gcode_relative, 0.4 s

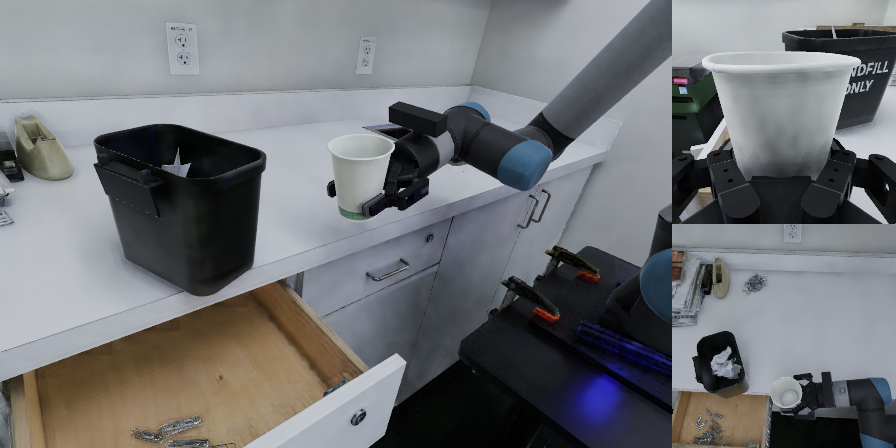R 371 389 95, -1 96 -29, 100 1 0, 66. Camera 30 754 329, 62 -61 -49, -66 -75 11

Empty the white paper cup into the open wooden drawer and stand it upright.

G91 G1 X4.4 Y-8.6 Z5.2 A4.5 B0.2 C1.0 S65.9
